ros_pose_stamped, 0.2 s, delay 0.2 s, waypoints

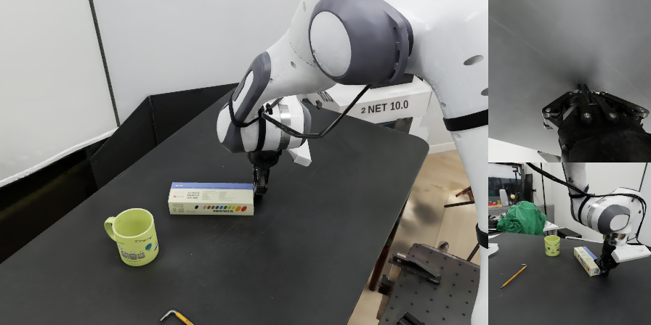R 539 -307 13, 7 4 -100, -53 85 -1, 8. Camera 147 381 751, 42 -66 -63, -85 -53 0
pose: {position: {x: 0.5388, y: -0.3069, z: 0.0134}, orientation: {x: -0.276, y: 0.960, z: 0.008, w: 0.038}}
gripper: {position: 0.0082}

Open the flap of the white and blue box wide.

pose: {position: {x: 0.5303, y: -0.3064, z: 0.0212}, orientation: {x: -0.256, y: 0.966, z: -0.010, w: -0.044}}
gripper: {position: 0.0078}
